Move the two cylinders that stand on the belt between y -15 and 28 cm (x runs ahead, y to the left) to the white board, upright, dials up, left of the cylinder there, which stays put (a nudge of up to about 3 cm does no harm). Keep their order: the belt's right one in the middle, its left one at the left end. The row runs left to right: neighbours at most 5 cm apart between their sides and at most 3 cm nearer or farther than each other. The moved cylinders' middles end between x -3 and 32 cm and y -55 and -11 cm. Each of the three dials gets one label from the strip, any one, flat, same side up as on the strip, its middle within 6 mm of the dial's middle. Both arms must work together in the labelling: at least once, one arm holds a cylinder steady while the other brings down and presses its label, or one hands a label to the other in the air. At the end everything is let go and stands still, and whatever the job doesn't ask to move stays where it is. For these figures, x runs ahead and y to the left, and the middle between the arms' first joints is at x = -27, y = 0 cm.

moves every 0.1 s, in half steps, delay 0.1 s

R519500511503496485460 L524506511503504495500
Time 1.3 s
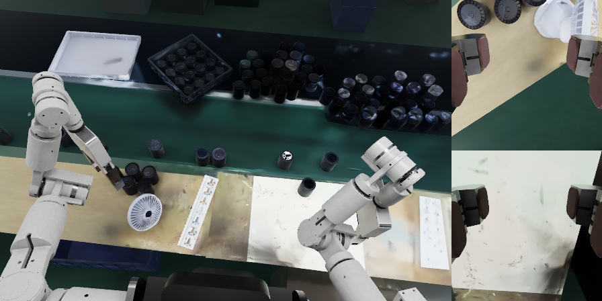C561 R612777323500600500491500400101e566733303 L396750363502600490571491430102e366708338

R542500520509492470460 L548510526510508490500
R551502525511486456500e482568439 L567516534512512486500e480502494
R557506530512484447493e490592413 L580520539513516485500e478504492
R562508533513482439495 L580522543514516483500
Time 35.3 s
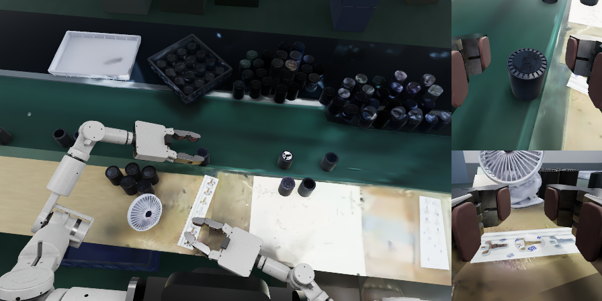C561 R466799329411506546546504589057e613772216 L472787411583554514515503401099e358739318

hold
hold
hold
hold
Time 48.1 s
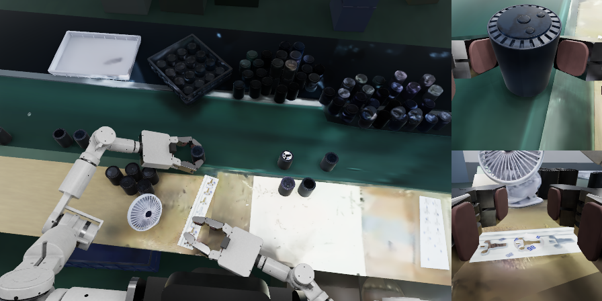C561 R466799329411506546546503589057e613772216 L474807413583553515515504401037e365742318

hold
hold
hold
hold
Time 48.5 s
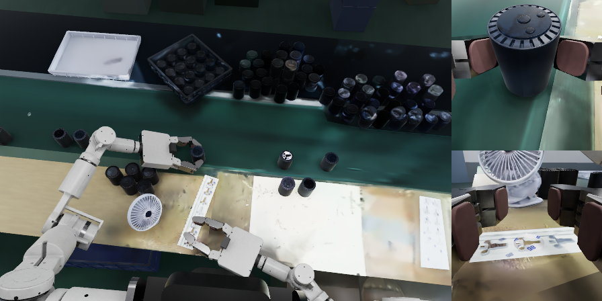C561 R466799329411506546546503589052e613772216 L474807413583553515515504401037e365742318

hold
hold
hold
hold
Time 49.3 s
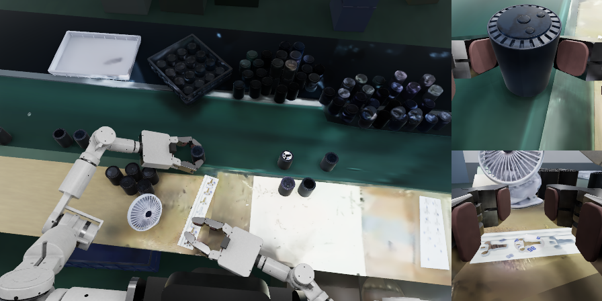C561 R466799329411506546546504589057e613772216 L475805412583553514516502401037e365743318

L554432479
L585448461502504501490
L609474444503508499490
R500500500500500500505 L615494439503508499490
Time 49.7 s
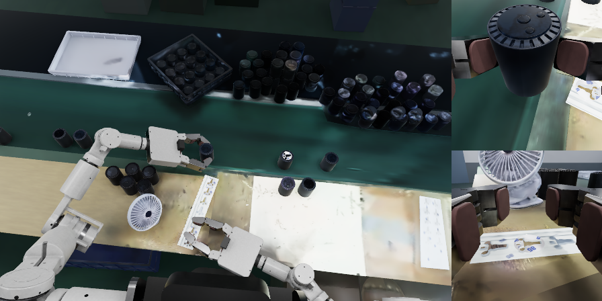C561 R466799329411506546546504589057e613772216 L490792407584553514514504401037e367744317

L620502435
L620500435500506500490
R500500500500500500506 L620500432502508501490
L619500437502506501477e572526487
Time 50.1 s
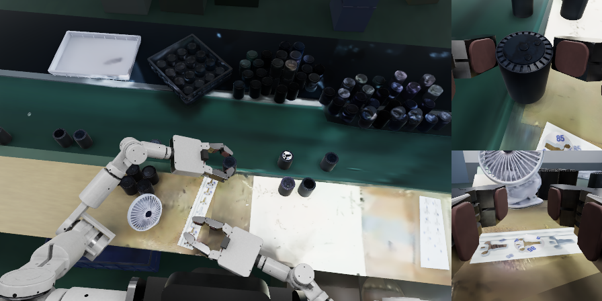C561 R466799329411506546546504589055e613772216 L515793394584554511510505401004e378750315

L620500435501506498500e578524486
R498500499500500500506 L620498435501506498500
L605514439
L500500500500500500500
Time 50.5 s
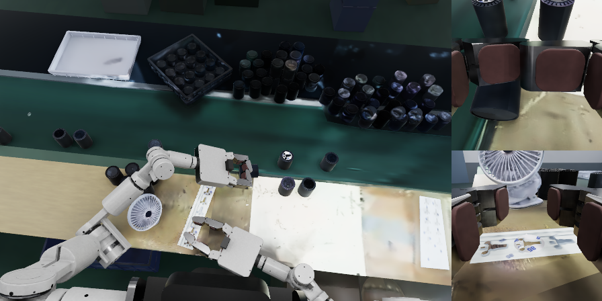C561 R466799329411506546546504589051e613772216 L539793381584553508506506400000e390753313

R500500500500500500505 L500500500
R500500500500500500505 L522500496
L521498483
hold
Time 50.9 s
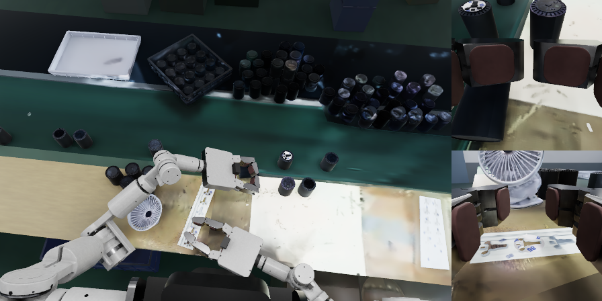C561 R466799329411506546546504589053e613772216 L540793380584553508506505400000e393754312

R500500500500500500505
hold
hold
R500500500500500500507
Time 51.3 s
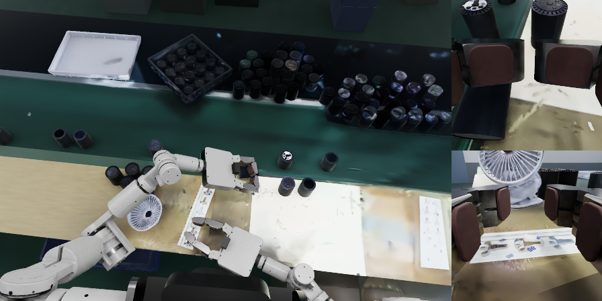C561 R466799329411506546546504589058e613772216 L540793380584553508506505400000e393754312

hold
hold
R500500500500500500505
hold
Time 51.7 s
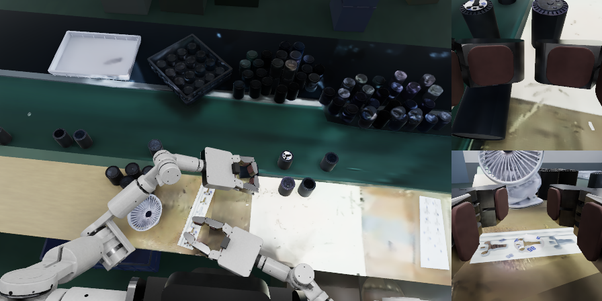C561 R466799329411506546546504589057e613772216 L540793380584553508506505400000e393754312

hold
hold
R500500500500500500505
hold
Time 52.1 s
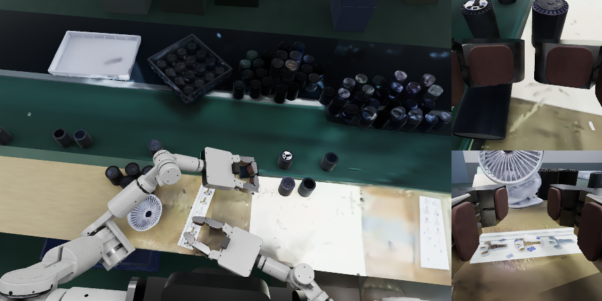C561 R466799329411506546546504589053e613772216 L540793380584553508506505400000e393754312

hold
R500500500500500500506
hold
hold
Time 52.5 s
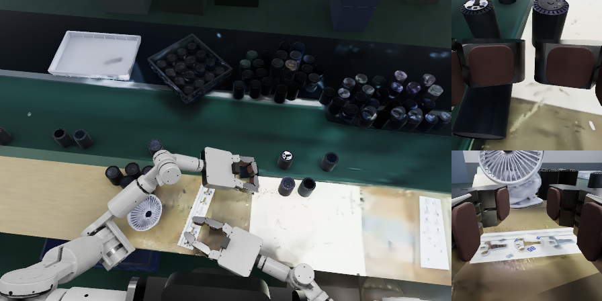C561 R466799329411506546546504589050e613772216 L540794380584553508506506400000e393754312

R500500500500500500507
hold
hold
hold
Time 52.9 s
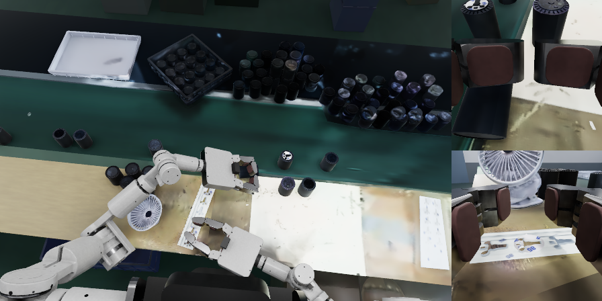C561 R466799329411506546546504589056e613772216 L540794380584553508507506400000e393754312

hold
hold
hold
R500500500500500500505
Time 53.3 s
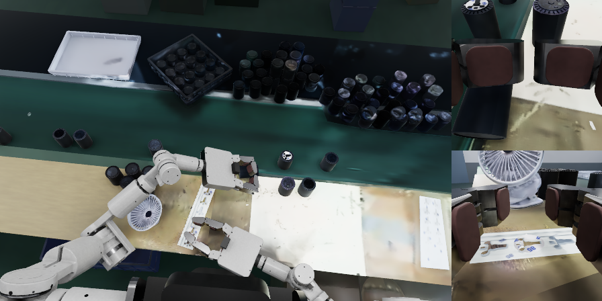C561 R466799329411506546546504589058e613772216 L540794380584553508507506400000e393754312

hold
hold
R500500500500500500507
hold
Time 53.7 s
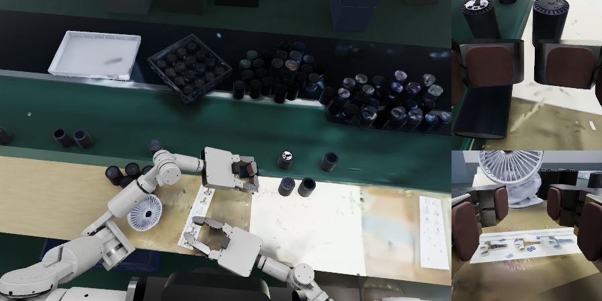C561 R466799329411506546546504589056e613772216 L540793380584553509507506400000e393754312

hold
R500500500500500500505
hold
hold
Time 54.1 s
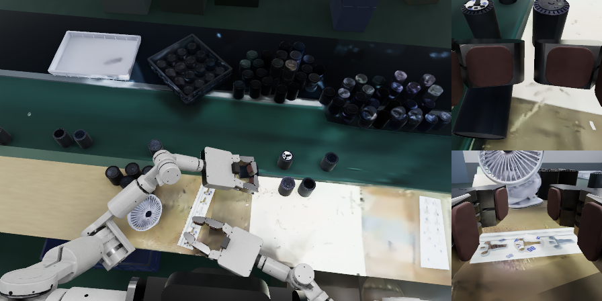C561 R466799329411506546546504589052e613772216 L539793381584553509507506400000e393754312

hold
hold
hold
hold
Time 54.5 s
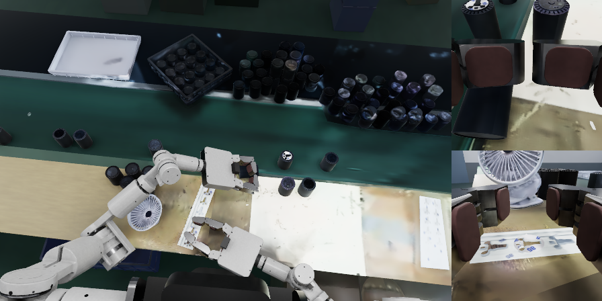C561 R466799329411506546546504589051e613772216 L539793381584553509507506400000e393754312

R500500500500500500507
hold
hold
R500500500500500500505
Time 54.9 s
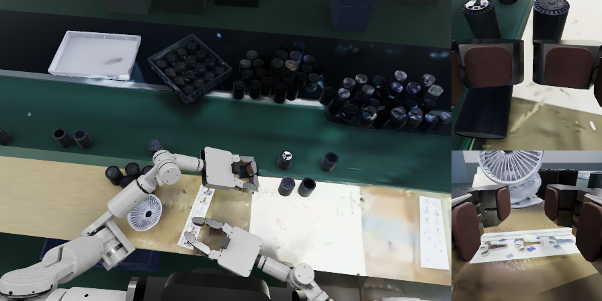C561 R466799329411506546546504589057e613772216 L539793381584553509507506400000e393754312

hold
hold
hold
R500500500500500500506
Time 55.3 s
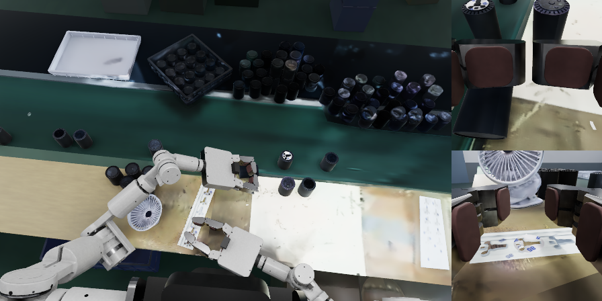C561 R466799329411506546546504589057e613772216 L539793381584553509507506400000e393754312

hold
hold
R500500500500500500507
hold
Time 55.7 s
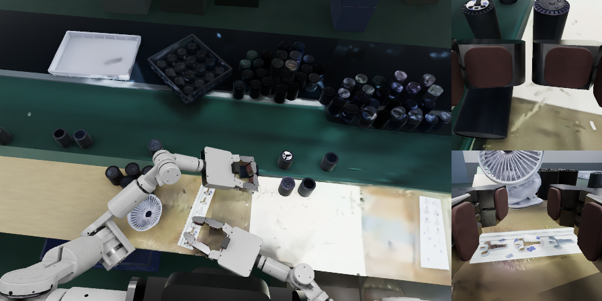C561 R466799329411506546546504589056e613772216 L539793381584553509507506400000e393754312

hold
R500500500500500500505
hold
hold
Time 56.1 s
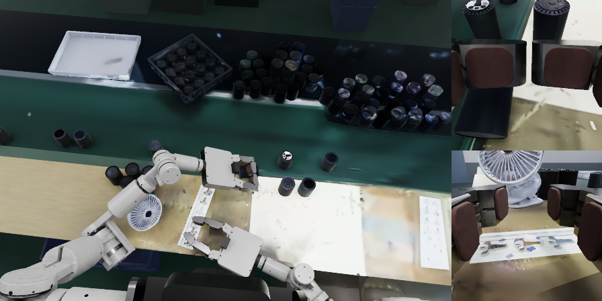C561 R466799329411506546546504589052e613772216 L539793381584553509507506400001e393754312

hold
hold
hold
hold
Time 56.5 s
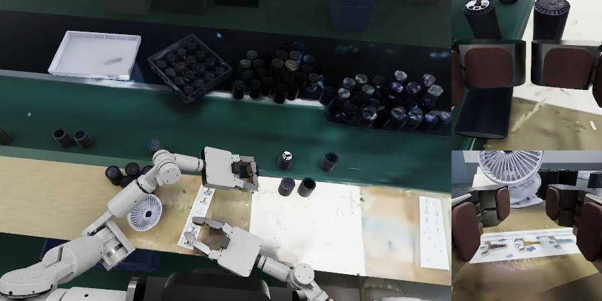C561 R466799329411506546546504589052e613772216 L539793381584553509507506400001e393754312

R500498500500500500506
hold
hold
R500500500500500500507
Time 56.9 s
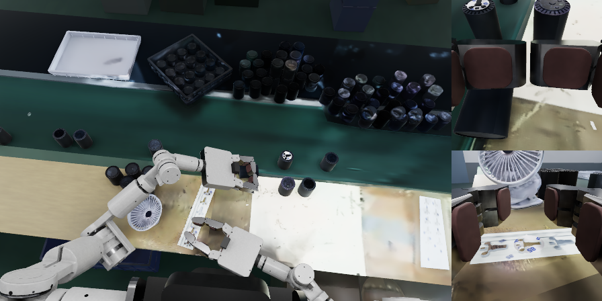C561 R466799329411506546546504589057e613772216 L539793381584553509507506400000e393754312

hold
hold
R500500500500500500505
hold
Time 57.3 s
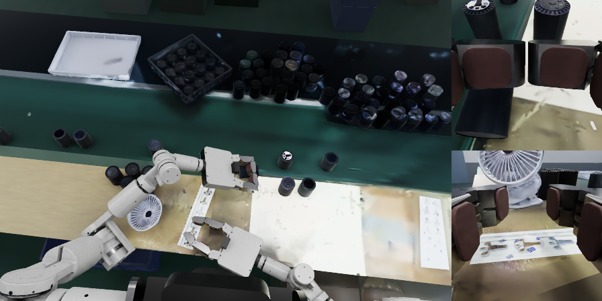C561 R466799329411506546546504589057e613772216 L539793381584553509507506400000e393754312

hold
hold
R500500500500500500506
hold
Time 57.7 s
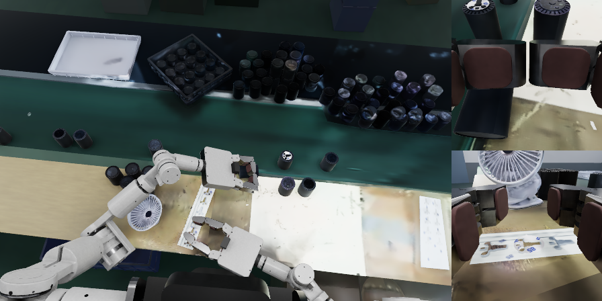C561 R466799329411506546546504589054e613772216 L539793381584553509507506400000e393754312

hold
R500500500500500500507
hold
hold
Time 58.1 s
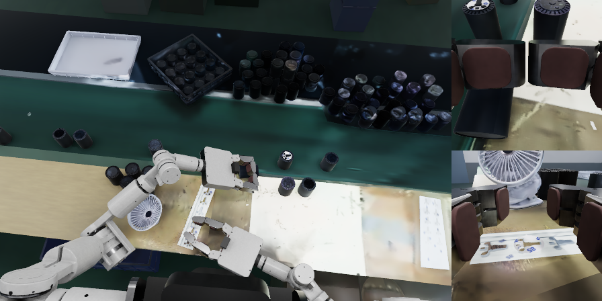C561 R466799329411506546546504589051e613772216 L539793381584553509507506400000e393754312

R500500500500500500506
hold
hold
hold
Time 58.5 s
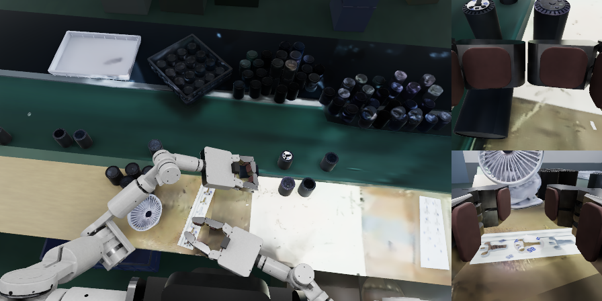C561 R466799329411506546546504589053e613772216 L539793381584553509507506400000e393754312

R500500500500500500505
hold
hold
R500500500500500500507
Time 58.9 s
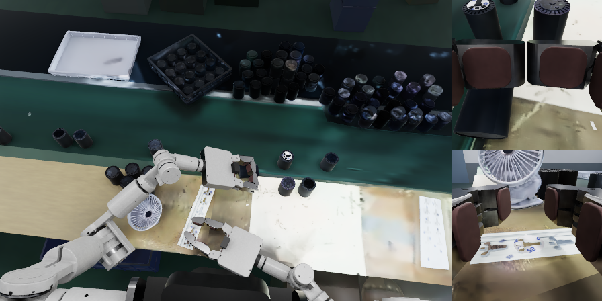C561 R466799329411506546546504589058e613772216 L539793381584553509507506400000e393754312

hold
hold
R499500502500500500506
hold
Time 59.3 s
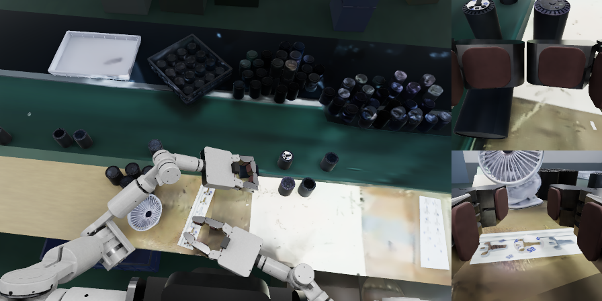C561 R466799329411506546546504589057e613772216 L539793381584553509507506400000e393754312

hold
hold
hold
hold
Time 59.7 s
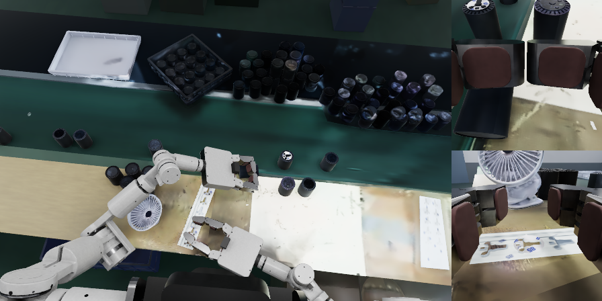C561 R466799329411506546546504589054e613772216 L539793381584553509507506400000e393754312

hold
R500500500500500500506
hold
hold
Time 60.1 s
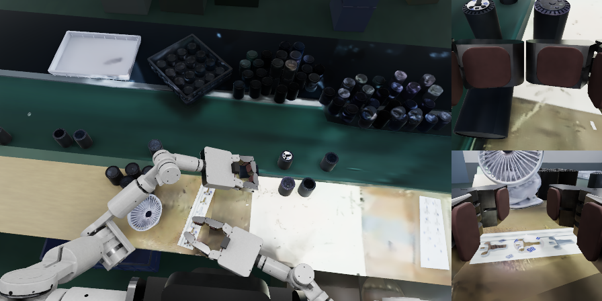C561 R466799329411506546546504589050e613772216 L539793381584553509507506400000e393754312

R500500500500500500506
hold
hold
hold
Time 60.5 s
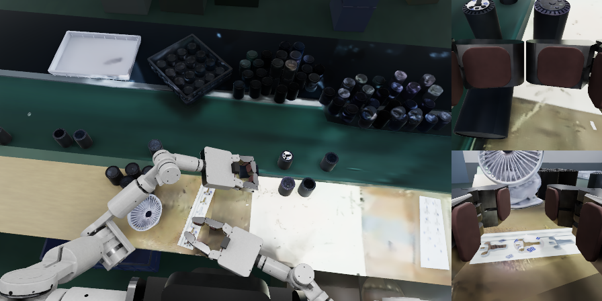C561 R466799329411506546546504589054e613772216 L539793381584553509507506400000e393754312

R500500500500500500505
hold
hold
R500500500500500500506
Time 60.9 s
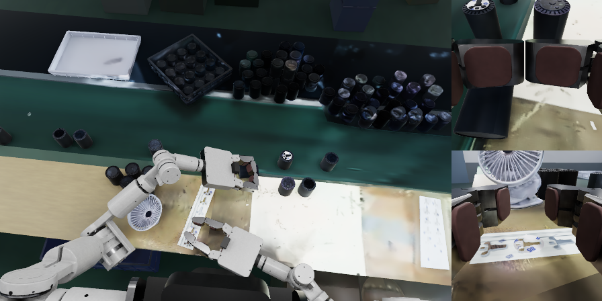C561 R466799329411506546546504589058e613772216 L539793381584553509507506400000e393754312

hold
hold
R502500501500500500507
hold
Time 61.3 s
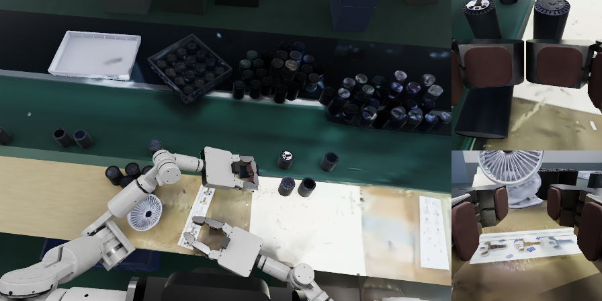C561 R466799329411506546546504589056e613772216 L539793381584553509507506400000e393754312

hold
hold
hold
hold
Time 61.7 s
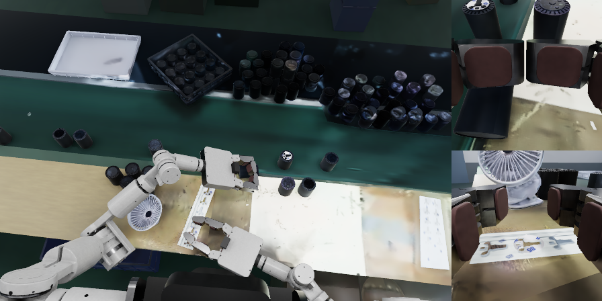C561 R466799329411506546546504589054e613772216 L539793381584553509507506400000e393754312

hold
R498500499500500500507
hold
hold
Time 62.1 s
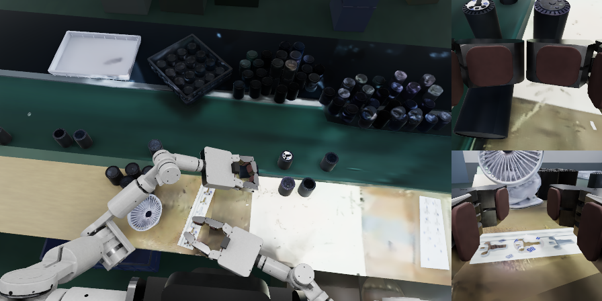C561 R466799329411506546546504589051e613772216 L539793381584553509507506400000e393754312

R500500500500500500505
hold
hold
hold
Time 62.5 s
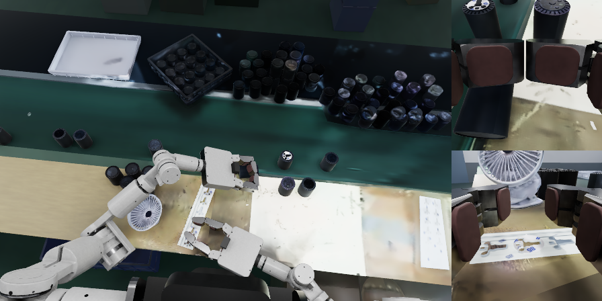C561 R466799329411506546546504589054e613772216 L539793381584553509507506400000e393754312

R500500500500500500505
hold
hold
R500500500500500500505
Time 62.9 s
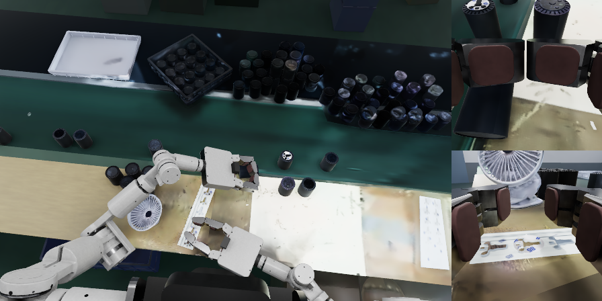C561 R466799329411506546546504589058e613772216 L539793381584553509507506400000e393754312

hold
hold
R500500500500500500506
hold
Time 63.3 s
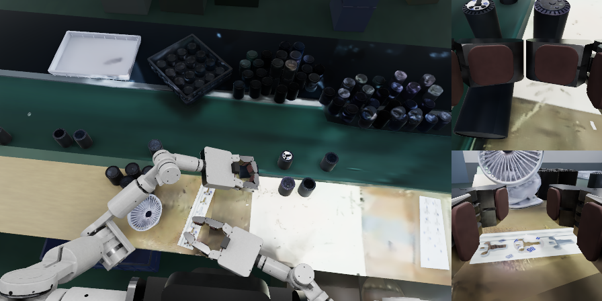C561 R466799329411506546546504589057e613772216 L539793381584553509507506400000e393753313

L479494512502500511540
L461490524501500523540
L455480530506498541540
L453474533506496555540
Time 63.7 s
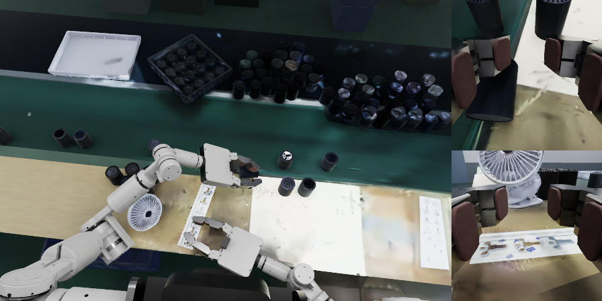C561 R466799329411506546546504589054e613772216 L531795384572568510507506400051e397745321

L461480532507498556540
R500500500500500500507 L463494533507498553529
L469504524505500545514
L477504518504500537500
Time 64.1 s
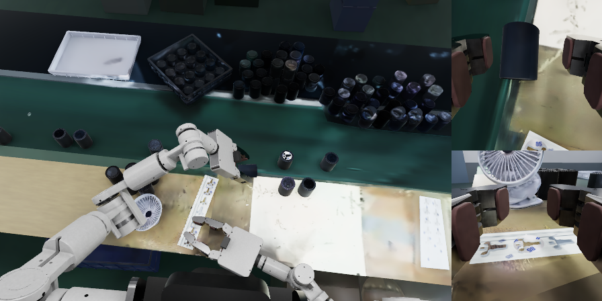C561 R466799329411506546546504589051e613772216 L523794389541590513505512401102e410725333

R500500500500500500506 L490500510502498518500
L501494503
hold
hold
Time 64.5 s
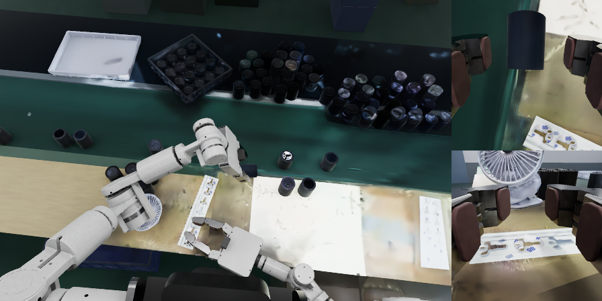C561 R466799329411506546546504589055e613772216 L522793391534593515504514401102e418717335

hold
hold
hold
R500500500500500500506
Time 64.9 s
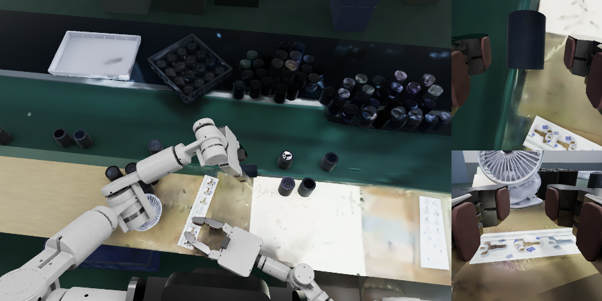C561 R466799329411506546546504589058e613772216 L522793391534593515504514401101e418717335

hold
hold
R502500501500500500505
hold
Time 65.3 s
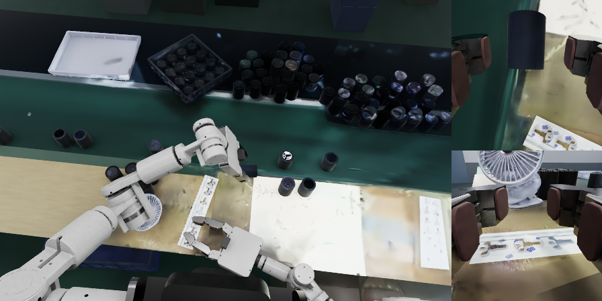C561 R466799329411506546546504589057e613772216 L522793391534593515504514401101e418717335

hold
hold
hold
hold
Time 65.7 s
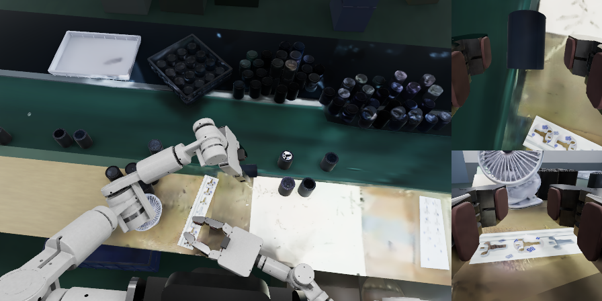C561 R466799329411506546546504589053e613772216 L522793391534593515504514401101e418717335

hold
R500500500500500500507
hold
hold
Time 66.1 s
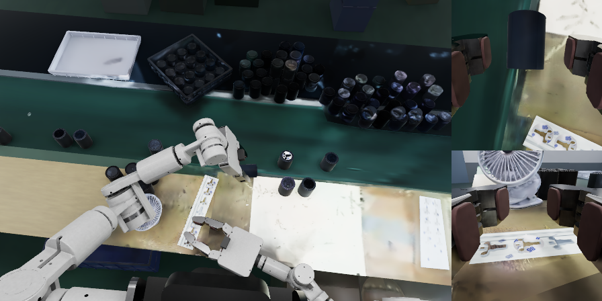C561 R466799329411506546546504589051e613772216 L522793391534593515504514401101e418717335

R500500500500500500505
hold
hold
hold
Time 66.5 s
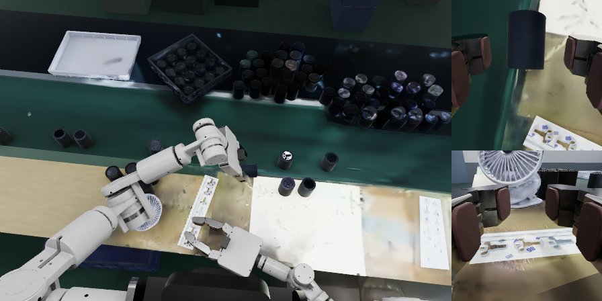C561 R466799329411506546546504589052e613772216 L522793391534593515504514401101e418717335

R500500500500500500506
hold
hold
R500500500500500500507
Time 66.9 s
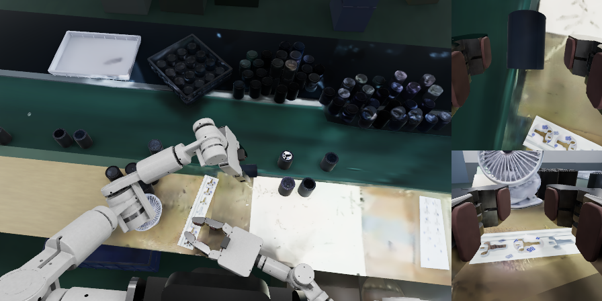C561 R466799329411506546546504589057e613772216 L522793391534593515504514401101e418717335

hold
hold
R501500498500500500505
hold
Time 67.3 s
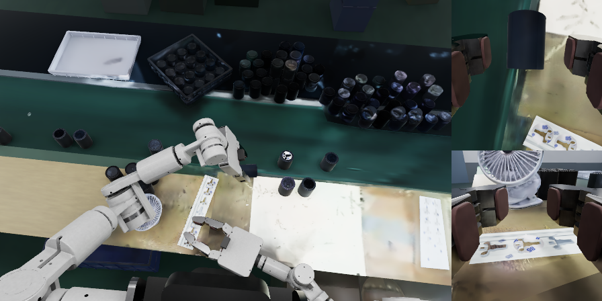C561 R466799329411506546546504589057e613772216 L522793391534593515504514401101e418717335

hold
hold
R500500500500500500505
hold
